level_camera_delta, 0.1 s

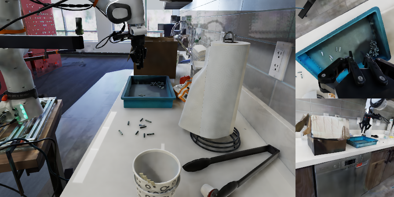R -42 229 982, 7 100 5, 50 -8 86, 26. Camera 380, 0 39 92, 100 0 0

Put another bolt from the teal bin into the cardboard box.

R502521462499491500499
